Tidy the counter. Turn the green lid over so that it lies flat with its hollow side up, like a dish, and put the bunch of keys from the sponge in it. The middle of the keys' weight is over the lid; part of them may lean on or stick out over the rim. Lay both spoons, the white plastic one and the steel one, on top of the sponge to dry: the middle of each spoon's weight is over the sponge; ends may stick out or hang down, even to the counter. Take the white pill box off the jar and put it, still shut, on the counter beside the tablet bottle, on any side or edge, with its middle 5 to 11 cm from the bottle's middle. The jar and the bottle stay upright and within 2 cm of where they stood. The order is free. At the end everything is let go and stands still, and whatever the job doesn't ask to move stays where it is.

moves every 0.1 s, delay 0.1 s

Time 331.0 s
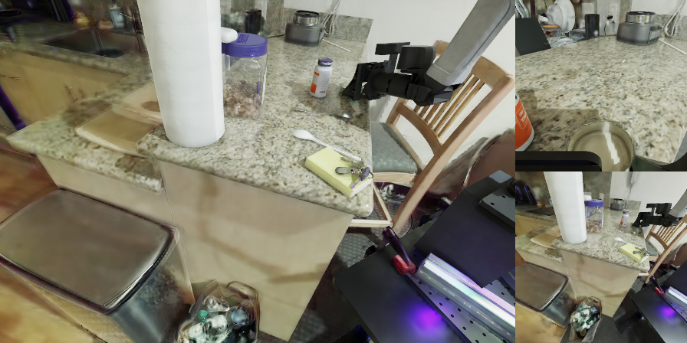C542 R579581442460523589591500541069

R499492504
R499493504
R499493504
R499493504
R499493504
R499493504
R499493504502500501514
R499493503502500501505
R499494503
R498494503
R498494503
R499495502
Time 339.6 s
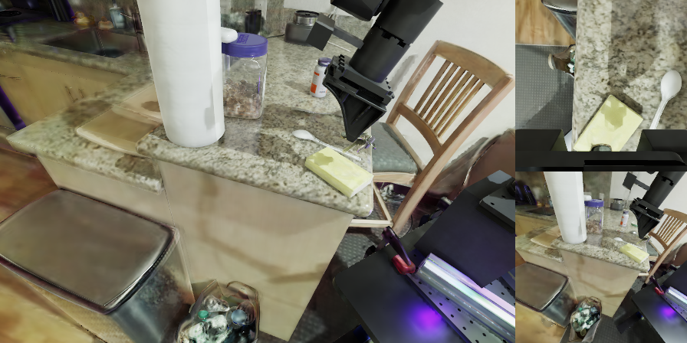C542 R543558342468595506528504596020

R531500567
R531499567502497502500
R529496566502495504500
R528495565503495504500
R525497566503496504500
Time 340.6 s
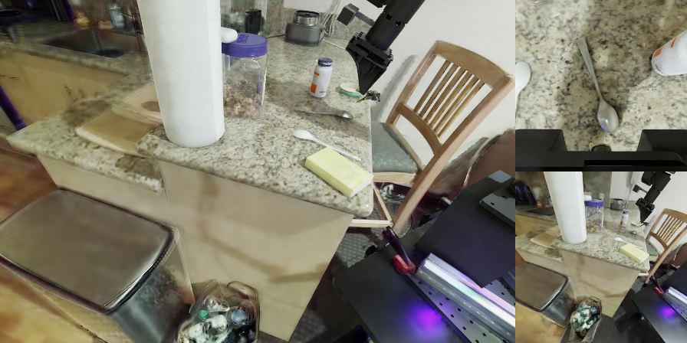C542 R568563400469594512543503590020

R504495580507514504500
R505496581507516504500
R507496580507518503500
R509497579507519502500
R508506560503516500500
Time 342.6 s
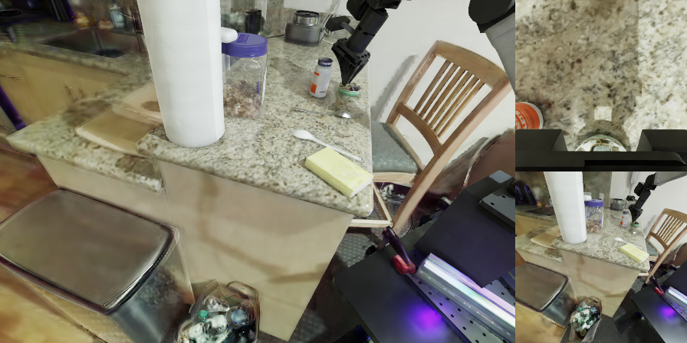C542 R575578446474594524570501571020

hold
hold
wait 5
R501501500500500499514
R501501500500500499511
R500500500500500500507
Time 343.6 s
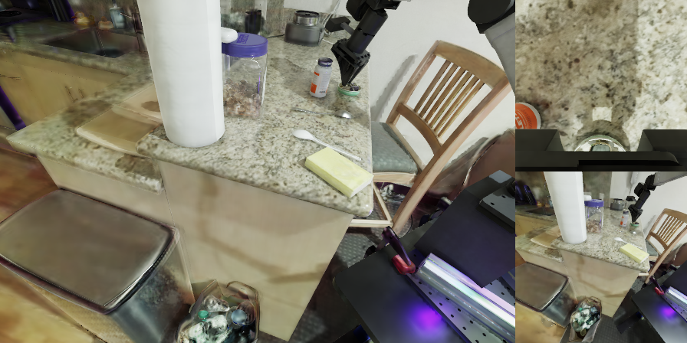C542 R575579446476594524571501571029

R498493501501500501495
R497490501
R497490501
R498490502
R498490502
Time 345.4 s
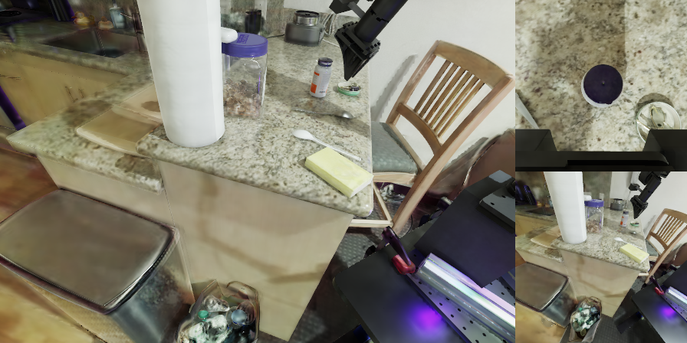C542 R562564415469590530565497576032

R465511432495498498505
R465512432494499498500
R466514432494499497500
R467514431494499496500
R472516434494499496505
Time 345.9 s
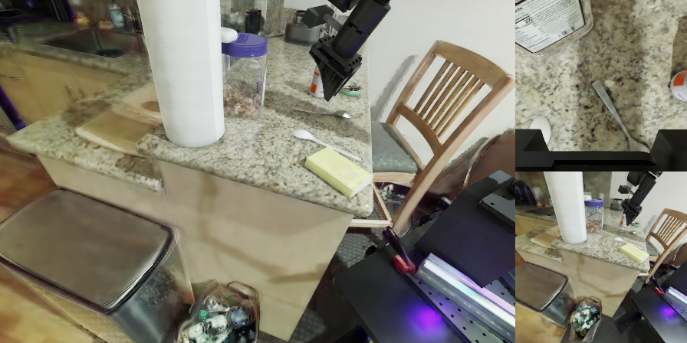C542 R543566388468592522558501581037

R474517440494500495505
R483517457495502495500
R488517471496502495500
R494514487497503497500
R498511496499503497500
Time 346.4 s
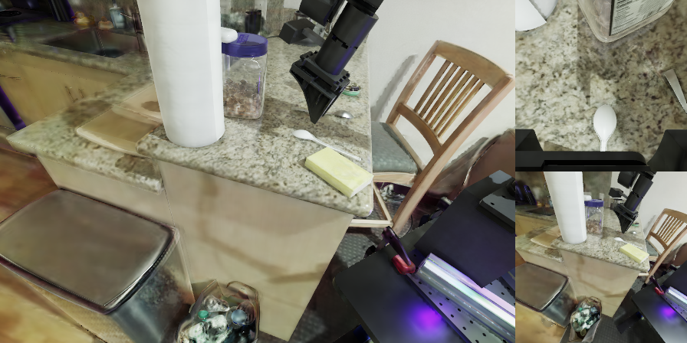C542 R535568370469594516555503583042

R501511500499502497500
R501511501499501497500
R501511500499501497500
R501511500499501497500
R502509500
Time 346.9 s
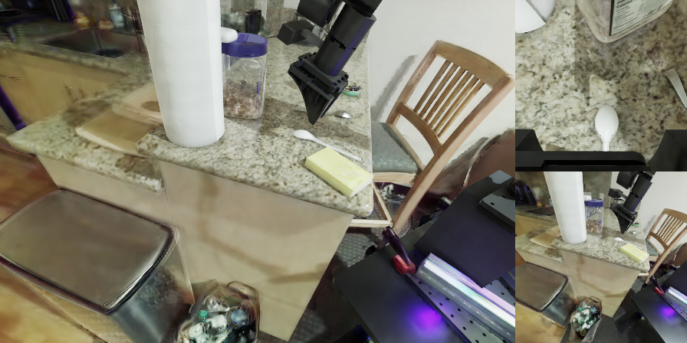C542 R535569370470594516557504582042

R502505500
R501502500
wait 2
R503510501499500498500
R505519502499501496500
R507528500497501493500
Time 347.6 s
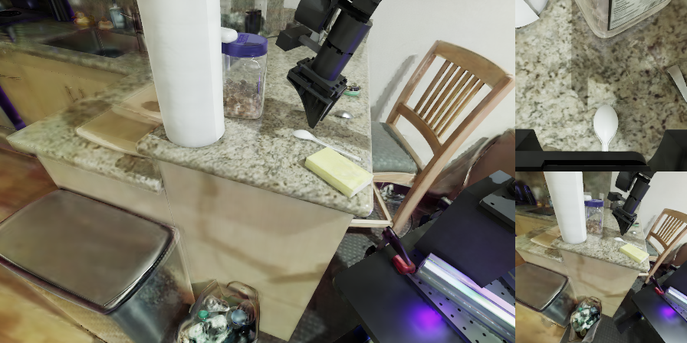C542 R535571370473595516557503582042

R508533499497500492500
R507529498497500493500
R506522499498500495500
R504512500
R502506500
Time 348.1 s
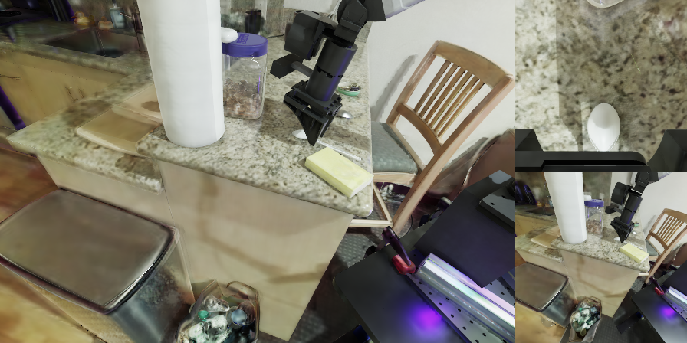C542 R537582369482598512558501582042

R502504501
R502503501
R502504500
R502504500
R503504500
R504504499
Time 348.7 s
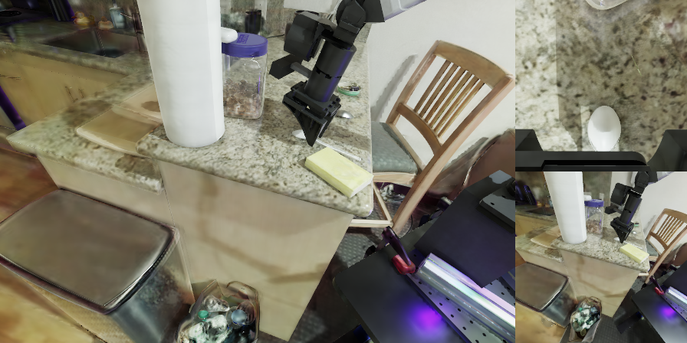C542 R537582369481597512558501582042

R504503499
R503502500
R502501500
R502501500
R502501500
R502501500
R502501500
R502501500
hold
R502501500
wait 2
R502501500500500499460
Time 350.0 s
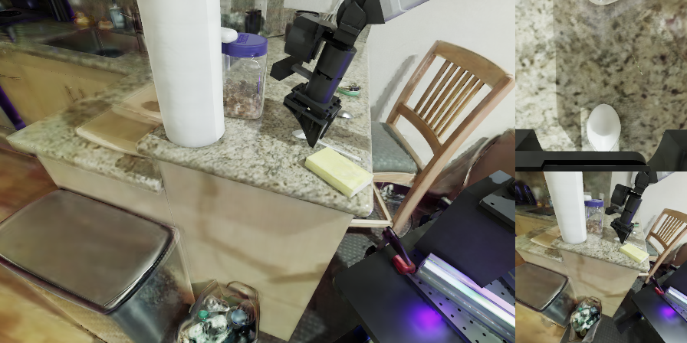C542 R537582369482598512558500582042

R502501500500500499460
R501499499499500499473
R499498499499500500492
R499498499499500500492
R499498499499500500492
R499498499
R499498499
R499498499
R499498499
R498498500
R498498500
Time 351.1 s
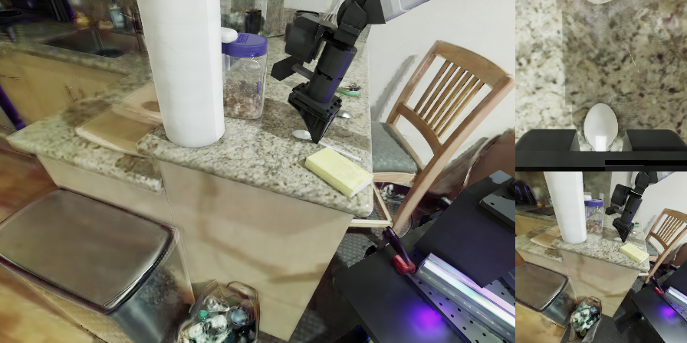C542 R538582369482598513558500581009

R498498500
R497498501
R497498501
R497498501
R497498501
R497498501
R497498501
R497499500
R498499500
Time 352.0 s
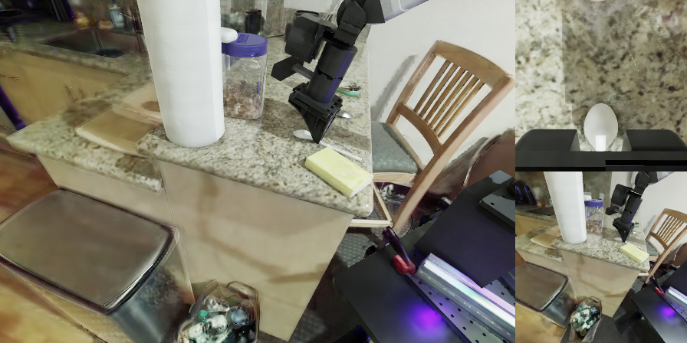C542 R538582369483598513558500581009

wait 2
R497492500501500502492
R496484501502500504492
R493465502504500509492
R491447503506500514492
R490435497507501517492
R492434490506503517492
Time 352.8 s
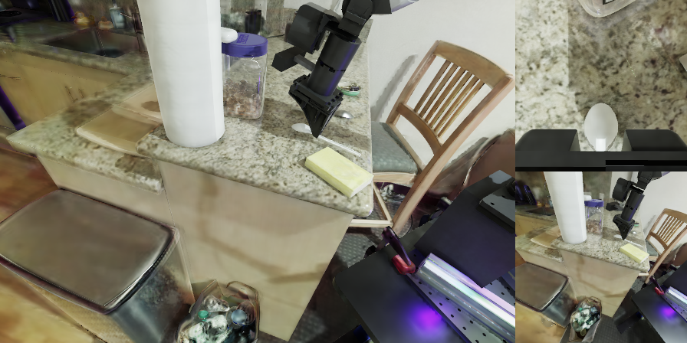C542 R536576370477596515558501581009

R499457466502508510492
R505481445497512504492
R511499427493515499492
R517507424492519496492
R517512442494519494492
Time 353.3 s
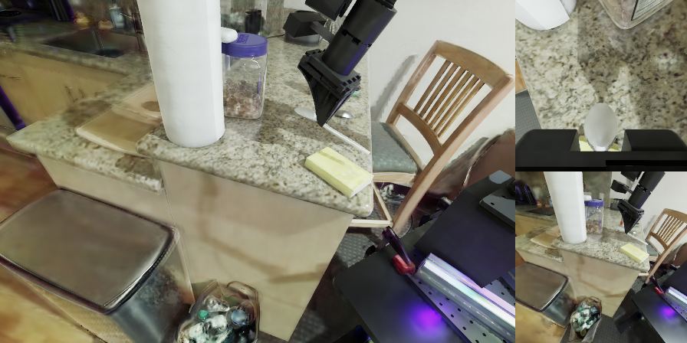C542 R534564353469594516565508576009

R514515458497518494492
R513522479499513493492
R515531491500509490492
R516533497501505489492
R516530498501502489492
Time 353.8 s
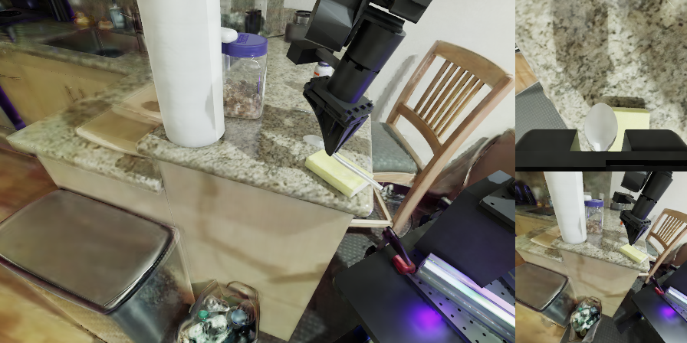C542 R536571339480597514577506564009

R513518498502501493492
R511510498502500496492
R510507498502500497492
R510506498502500497492
R510507498502500497492
R511507498502500497492
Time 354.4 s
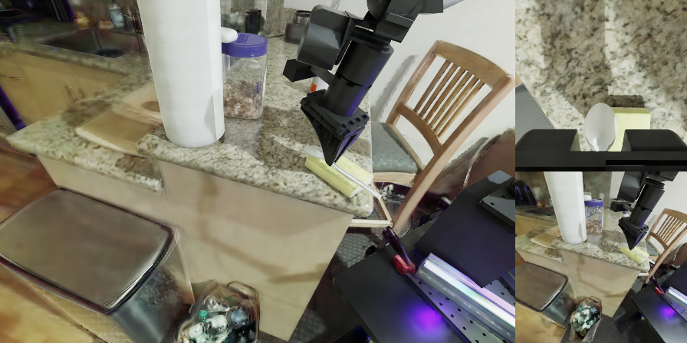C542 R538574339484598514578504563008

R508505498502500497492
R504501498
hold
hold
hold
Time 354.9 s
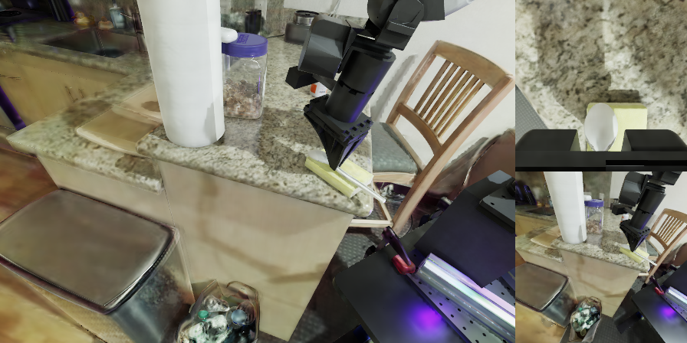C542 R540576339487598516578500563008

hold
hold
R501499500499499500516
R500499500499499500516
R500499500499499501515
hold
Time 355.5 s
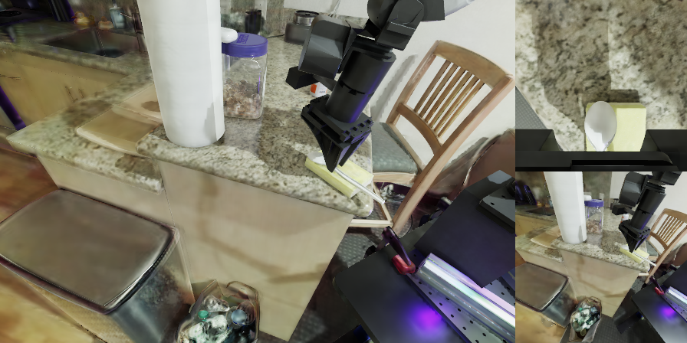C542 R540576339487598516578500563025

hold
R498497500
R497497500
R496489500500500504500
R495481500501500506500
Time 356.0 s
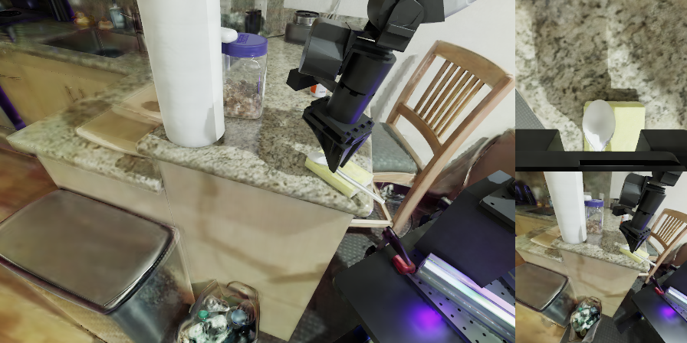C542 R541576339488598516578499563023

R492463500501500512500
R491450501502500517500
R494455515502496515500
R499467528503491511500
R506492548504484502506
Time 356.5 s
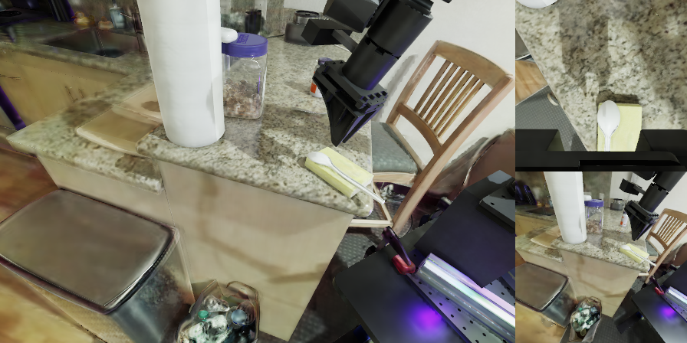C542 R538561341470594518575512565023

R511508562506478496506
R514515569507473494506
R512519569507470493500
R511521569506468492505
R507518570506467493500
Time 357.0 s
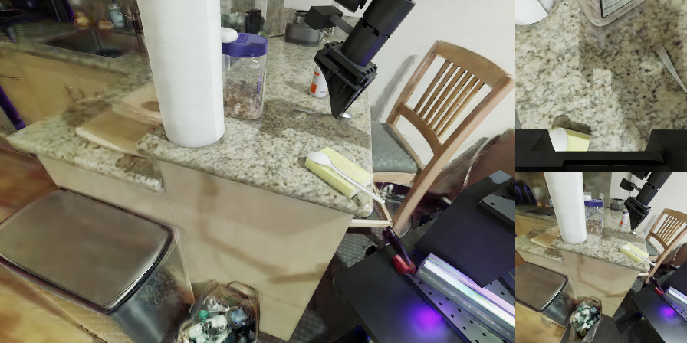C542 R544562366469594517559505580032

R504513572507467495506
R505513572507467495500
R506514567506469495506
R506514562506471495500
R503512546504477496500
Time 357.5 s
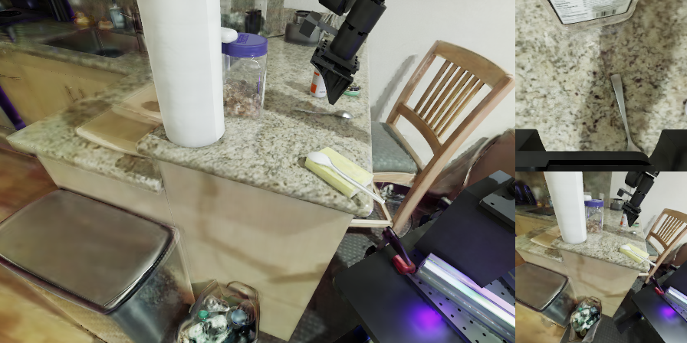C542 R549567395471595513528496596041

R499509533503482497500
R496507518502488499500
R496506510501493500500
R497505507500497500500
R497506507
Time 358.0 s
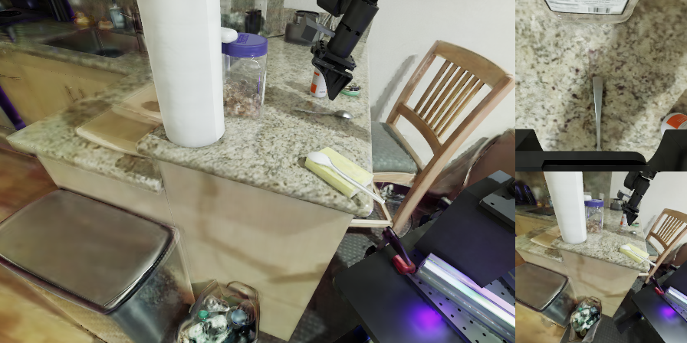C542 R550569404471595510510492599042

R497506507
R497506507
R498505506
R499503504
R499501502
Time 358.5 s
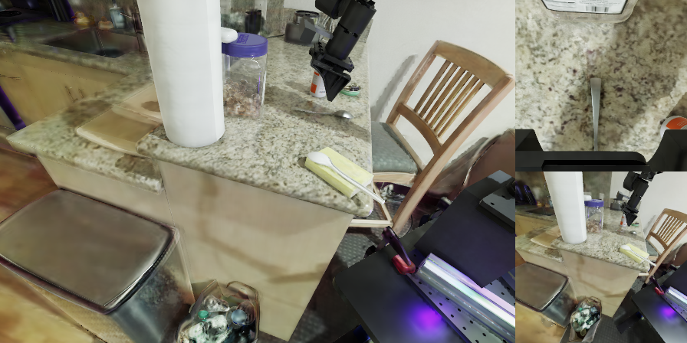C542 R550570405471595510510493599042

hold
hold
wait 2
R502509499498500498500
R505517499497499496500
R507527497495499494500
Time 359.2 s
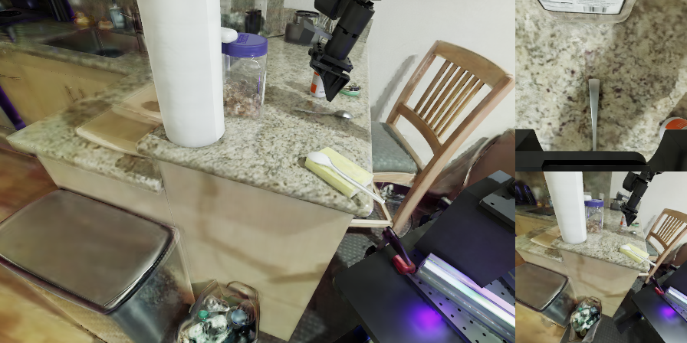C542 R550571405472595509510493599042

R508532496494499493500
R507527496495500494500
R506521496496500496500
R504510497498500498500
R503504498
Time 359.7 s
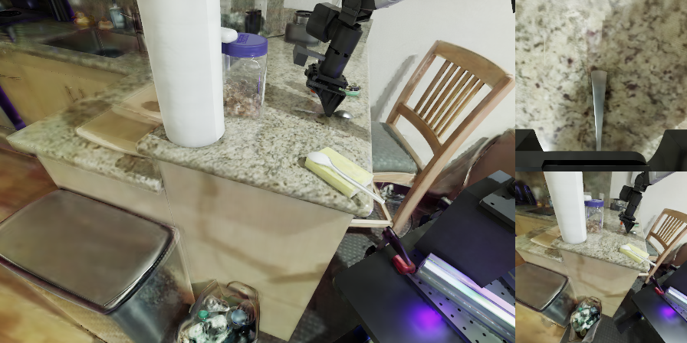C542 R552582404479598503509499600042

R503502498
R503503498
R503503498
R503503498
R503503498
R503502497
R503502497
R503502497
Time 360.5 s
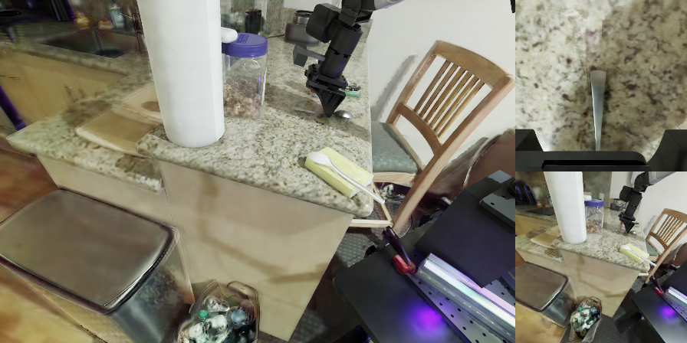C542 R552582404479598503509499600042

R502501499
hold
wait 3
R501500499500500499460
R501500499500500499460
R501500499500500499472
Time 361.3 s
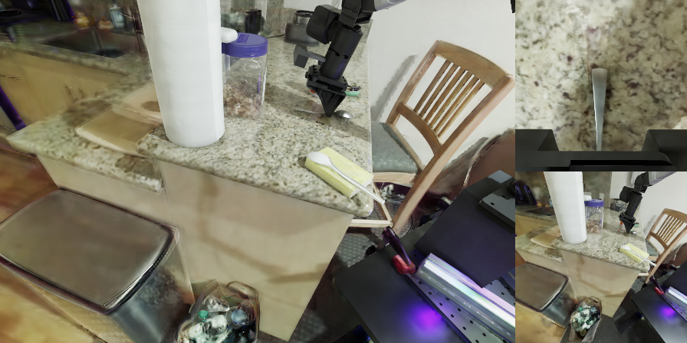C542 R552582404479598502509500600006

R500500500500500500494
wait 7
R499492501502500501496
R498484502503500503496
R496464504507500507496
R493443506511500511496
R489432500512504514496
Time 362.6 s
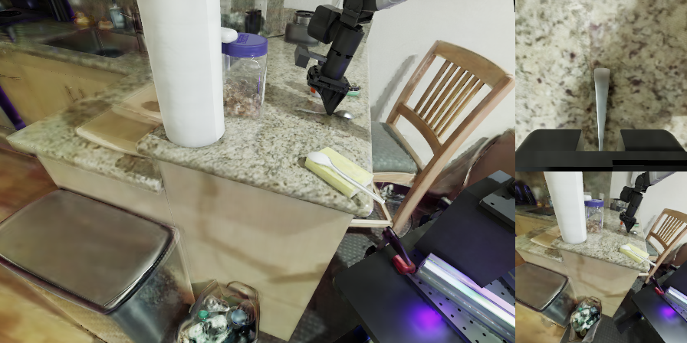C542 R553581403478598503509499600005

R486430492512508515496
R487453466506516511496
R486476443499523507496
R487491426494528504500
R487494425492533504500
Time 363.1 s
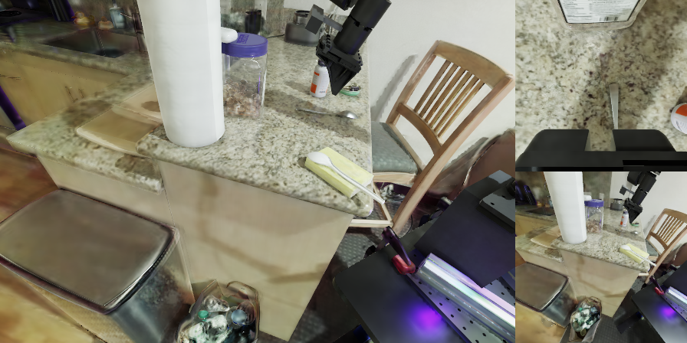C542 R549565392469594514522493597000

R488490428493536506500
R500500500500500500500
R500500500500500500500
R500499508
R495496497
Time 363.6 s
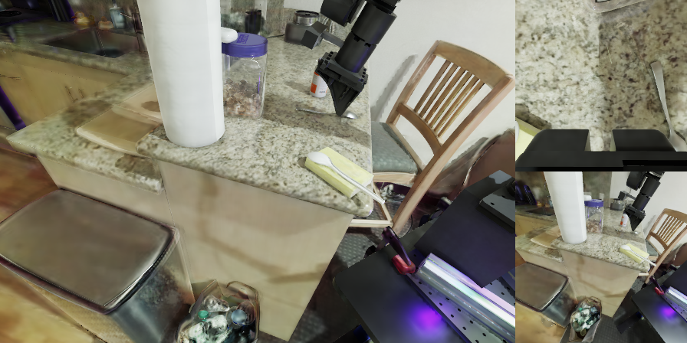C542 R549568377474596512539499592000

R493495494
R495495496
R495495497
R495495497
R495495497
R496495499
